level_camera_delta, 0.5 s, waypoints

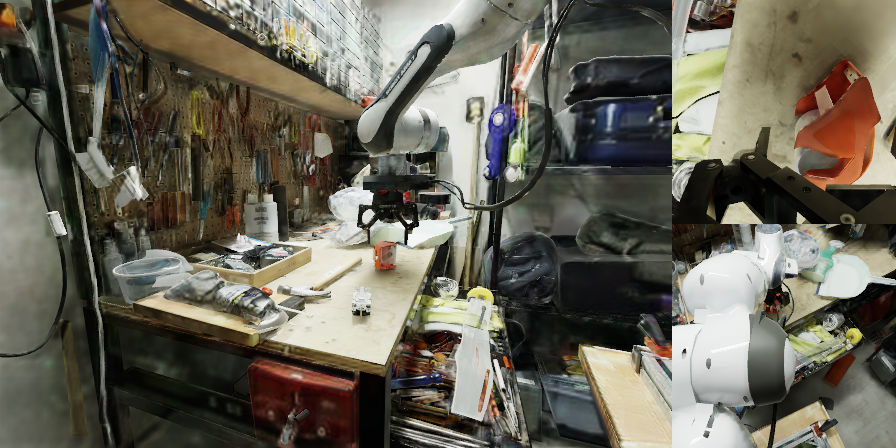R 127 195 798, 1 100 -1, -99 1 11, 88. Camera 252, 0 17 99, 100 1 0

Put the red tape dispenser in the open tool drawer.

R497506506501497501501
